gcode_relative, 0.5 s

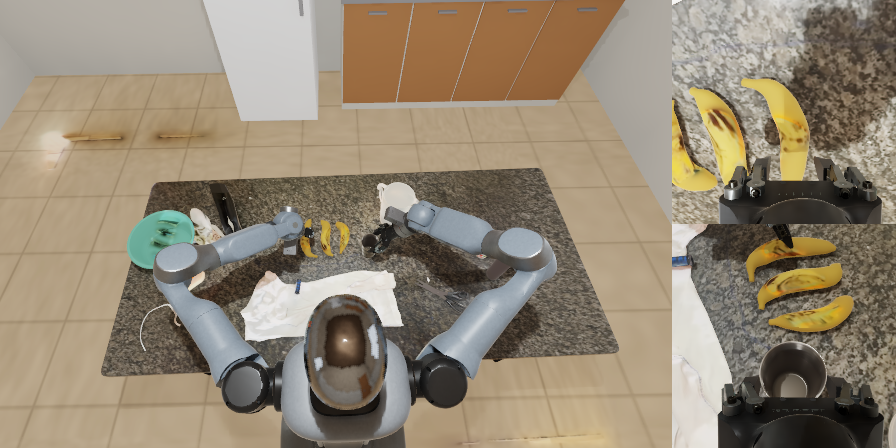R 521 -135 80, 14 48 -87, 96 -28 0, 68. L 591 121 50, 40 -11 -91, 15 99 -5, 49. Camera -91 16 1280, 51 -2 -86, -4 -100 -1

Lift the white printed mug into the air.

T1 G91 G1 X-0.5 Y-2.5 Z11.9 A-0.4 B0.1 C-0.1 S89.0
T2 G91 G1 X0.0 Y0.0 Z0.0 A0.0 B0.0 C0.0 S50.3
